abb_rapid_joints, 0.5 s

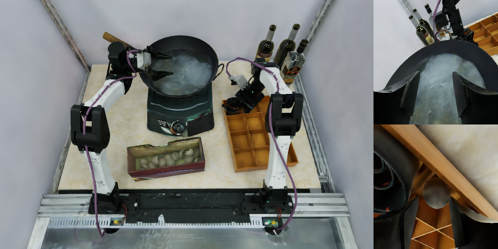R joints 1 132 112 -68 -13 -47, 437 -286 33, 4 24 -97, 74 -66 -14, 51. L joints -8 117 93 29 78 23, 484 70 285, 6 -100 2, -88 -6 -46, 58. Camera -154 -25 959, 48 3 -88, 0 -100 -4
T_ROB_R: MoveAbsJ [0.9,131.9,112.2,-67.6,-13.4,-47.0], vmax, fine, tool0;
T_ROB_R: g_MoveTo 50.7;
T_ROB_L: MoveAbsJ [-7.8,116.7,92.9,29.1,78.4,22.8], vmax, fine, tool0;
T_ROB_L: g_MoveTo 57.6;

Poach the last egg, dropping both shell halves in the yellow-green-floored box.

T_ROB_R: MoveAbsJ [0.9,132.2,112.0,-67.0,-13.2,-46.1], vmax, fine, tool0;
T_ROB_R: g_MoveTo 48.8;
T_ROB_L: g_MoveTo 57.9;
